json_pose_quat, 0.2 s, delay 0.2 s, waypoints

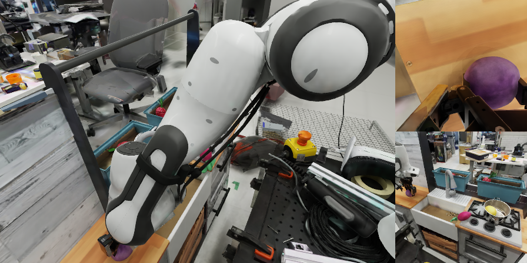R 628 263 31, 11 25 -96, 12 96 26, 55. Camera 282 445 695, 39 -70 -60, -87 -49 0
{"arm": {"position": [0.628, 0.263, 0.031], "rotation": [0.047, 0.065, 0.989, 0.127], "gripper": 0.055}}

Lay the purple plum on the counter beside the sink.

{"arm": {"position": [0.627, 0.264, 0.031], "rotation": [0.044, 0.065, 0.988, 0.131], "gripper": 0.014}}
